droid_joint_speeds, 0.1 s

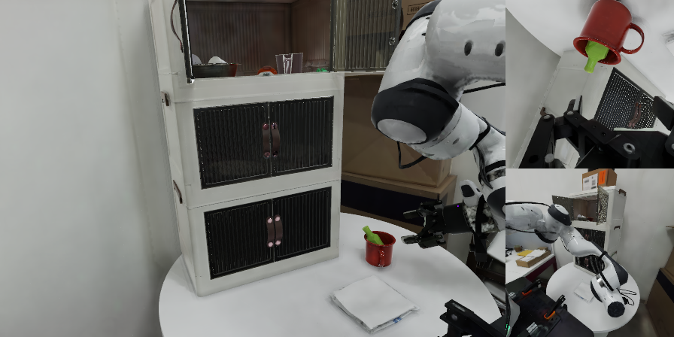R joints 18 86 -52 -120 152 77 -165, 532 -232 155, 83 36 -42, -52 77 -37, 87. Camera 7 499 591, 85 -44 -29, -47 -88 -5

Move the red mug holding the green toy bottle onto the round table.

done
